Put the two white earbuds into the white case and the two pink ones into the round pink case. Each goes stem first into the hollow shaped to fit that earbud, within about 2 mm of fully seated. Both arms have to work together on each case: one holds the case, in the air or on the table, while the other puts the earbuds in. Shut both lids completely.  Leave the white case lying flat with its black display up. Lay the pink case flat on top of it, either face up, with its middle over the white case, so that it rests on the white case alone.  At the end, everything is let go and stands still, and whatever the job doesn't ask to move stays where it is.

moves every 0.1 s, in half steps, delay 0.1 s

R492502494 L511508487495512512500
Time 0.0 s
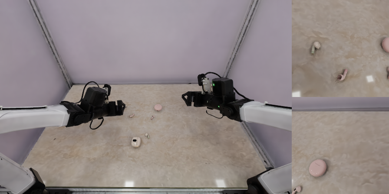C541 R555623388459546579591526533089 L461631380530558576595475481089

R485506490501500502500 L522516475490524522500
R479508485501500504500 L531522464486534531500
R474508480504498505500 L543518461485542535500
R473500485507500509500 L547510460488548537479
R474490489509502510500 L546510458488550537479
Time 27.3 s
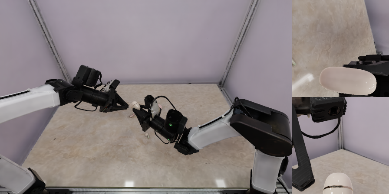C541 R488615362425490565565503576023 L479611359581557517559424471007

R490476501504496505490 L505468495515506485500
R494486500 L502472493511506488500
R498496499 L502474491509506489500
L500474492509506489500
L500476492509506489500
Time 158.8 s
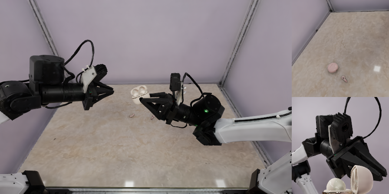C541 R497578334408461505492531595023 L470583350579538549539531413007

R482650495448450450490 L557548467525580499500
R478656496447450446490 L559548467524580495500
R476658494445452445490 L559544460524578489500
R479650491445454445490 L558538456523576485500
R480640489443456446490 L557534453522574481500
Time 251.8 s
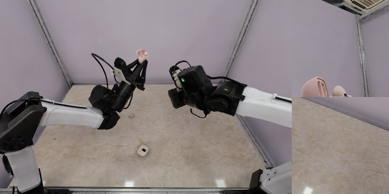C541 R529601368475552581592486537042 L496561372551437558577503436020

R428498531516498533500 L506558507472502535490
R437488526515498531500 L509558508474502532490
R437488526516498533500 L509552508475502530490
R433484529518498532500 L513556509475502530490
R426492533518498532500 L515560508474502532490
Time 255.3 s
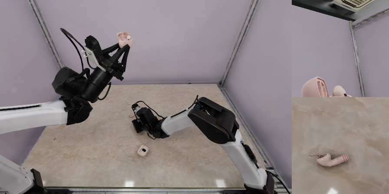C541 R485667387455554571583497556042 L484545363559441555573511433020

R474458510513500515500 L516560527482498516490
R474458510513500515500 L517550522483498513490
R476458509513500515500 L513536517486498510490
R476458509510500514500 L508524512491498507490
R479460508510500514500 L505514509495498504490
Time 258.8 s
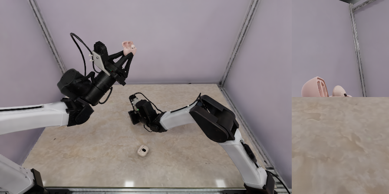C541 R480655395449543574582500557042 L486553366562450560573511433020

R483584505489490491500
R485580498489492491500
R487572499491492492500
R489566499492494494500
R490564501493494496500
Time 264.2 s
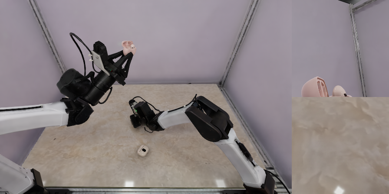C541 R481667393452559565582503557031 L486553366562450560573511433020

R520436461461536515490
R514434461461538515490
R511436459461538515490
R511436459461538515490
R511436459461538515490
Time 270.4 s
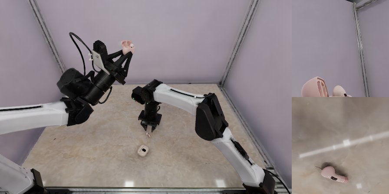C541 R503656361495599490597502474027 L485552367561451562575509435020

R492482517521470494500 L489480497498500494490
R496478514516482499500 L491480498500500494490
R496474514513488502500 L493482498
R493474512511492503500 L493482498
R491472511512494505500 L493482498
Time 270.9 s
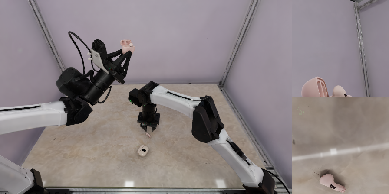C541 R503658362502600495599498487027 L485552367560451563575509435020

R491474511512494505500 L493484498
R490474509510496506500 L495488497
R490474507508498506500 L496492499
R490474507506500507500 L498496499
R491476507504500507500
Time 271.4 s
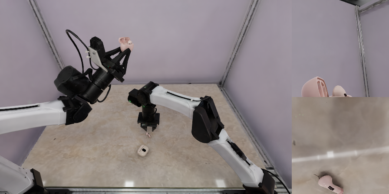C541 R503657362503600497599497490027 L484549367559449563575507435020

R491482507504500507500
R493488504
R497496503
R500504500
R501508498
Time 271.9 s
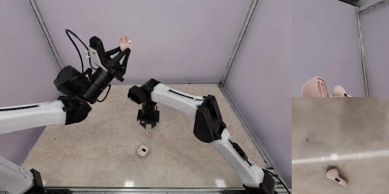C541 R502654363500600500599500490027 L484549367559449563575507435020

R501510498
R501508498
R503508497
R503508497
R503508497
R503508497
R503508497
R501506498
R501504498
hold
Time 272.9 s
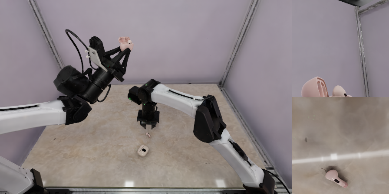C541 R502654363500600500599500490027 L484549367559449563575507435020

hold
hold
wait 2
R496512501500484500500
R494520502500468500500
R490530501500454500500
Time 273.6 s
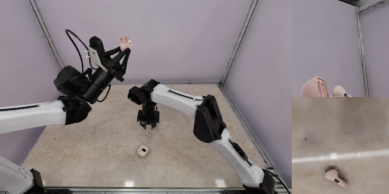C541 R502655363500600499600500493027 L484549367559449563575507435020

R487536499501446498500
R487542499501444498500
R487548498501442498500
R489556497499452496500
R491556496499464496500
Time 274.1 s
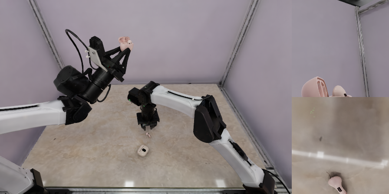C541 R501658364499600500597501524027 L484549367559449563575507435020

R491548496499476496500
R493546496499486496500
R494544493499490496500
R494546493499494496500
R496548493496496495500
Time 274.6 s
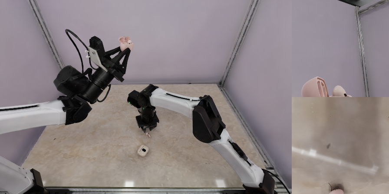C541 R501662364499600501595501532027 L484549367559449563575507435020

R495544495
R495538495
R495534495
R496530495
R498528492
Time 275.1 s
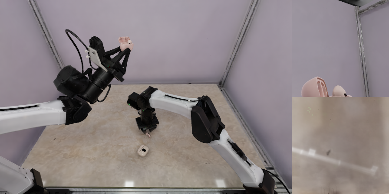C541 R500664364499600500594501533027 L484549367559449563575507435020

R498528492
R498528492
R498526494
R498518494
R499506498
R498504499500500500481
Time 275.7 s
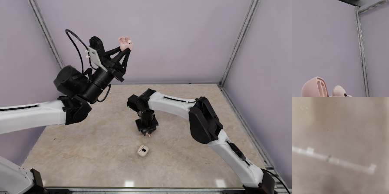C541 R500667364500600499594500534027 L484549367559449563575507435020

R498504499500500500481
R498504499500500500488
R499506498500500500495
R499504498500500500495
R499504498500500500495
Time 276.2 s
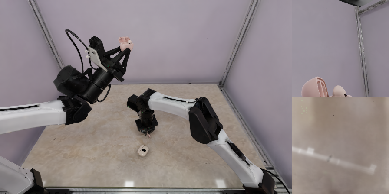C541 R500667364500600499594500534013 L484549367559449563575507435020

R499504498
R499504498
R499504498
R499504498
R499504498
R499504498
R499504498
R499504498
R503486495
R507466494
R511440488502498501490 L502500501
R517414485504498505490 L504502501
R520386482508496512490 L506502500499502498490
R520360484512494521490 L510502499
R518346491516494529490 L512502499
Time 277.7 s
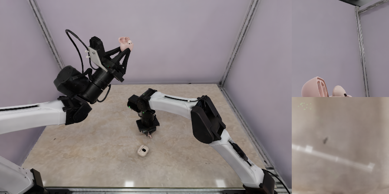C541 R503664361501600499594499535013 L484550367559449563575507435020

R512344497519492532490 L516502498
R508354500522492533490 L516504499499502496490
R512364499521492531490 L519504501
R511394501515494525490 L518504499
R511390501518496526490 L522504498501506496490
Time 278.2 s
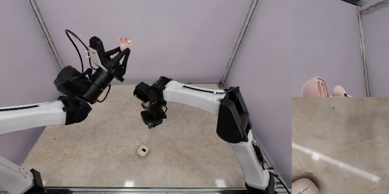C541 R506643358488599507591508540013 L484550367558449564576506435020

R511386503518496528490 L524504497501506496490
R518376499519494530490 L527504499502506493490
R515386502518496528490 L524502497500506494490
R513380502521494529490 L524498495502506493490
R516384499521494529490 L522496496502506491490
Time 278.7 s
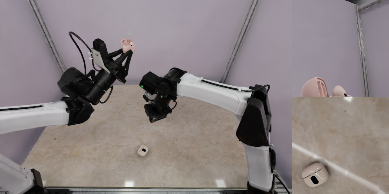C541 R507629356476596514588516545013 L486551367559450563576506435020

R520380498521494529490 L524494495504506491490
R517394501518496526490 L522496496504506491490
R518384503520496527490 L524494495504506491490
R519384501521496529490 L521490494504508491490
R521374500523494531490 L523490492505508488490
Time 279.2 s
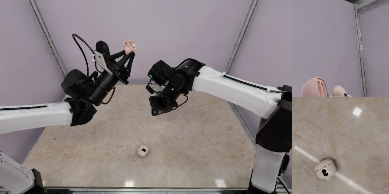C541 R509616354465592519584522549013 L487553367559449563575506434020

R519386501523496529490 L521490492503508489490
R519380501523496529490 L524490491505508488490
R518380499525494530490 L526490490505508488490
R520372498526494532490 L529490492505508488490
R517380501525496530490 L525490493505508488490
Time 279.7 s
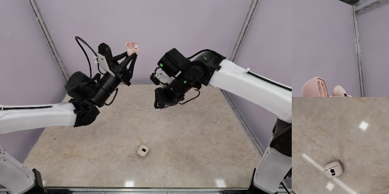C541 R512603352455586525580526554013 L489554367559448561574505433020

R517370501528494532490 L526488490504510486490
R515362502529494535490 L527484486506510486490
R518350503531492537490 L535486484508512483490
R517366501528496534490 L531486485506510486490
R518358499531494535490 L534490482506512486490
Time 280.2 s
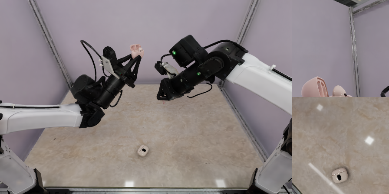C541 R514588352443576532574530560013 L494556366560446559572503431020

R518358497533494534490 L538492479506514484490
R518348499535492536490 L545490475507516481490
R518364499530494533490 L540492478506516484490
R520360498533494534490 L543496477506516484490
R522356496535494534490 L548494472507518481490
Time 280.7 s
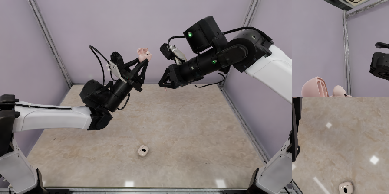C541 R514575352435567537569531566013 L499559365561444556569501427020

R520346496537492535490 L559496465509522479490
R519360495534494532490 L551498469508520483490
R520360496534494532490 L544498471506518486490
R518366497533494530490 L535490471508516485490
R518370497531494529490 L534484472508516483490
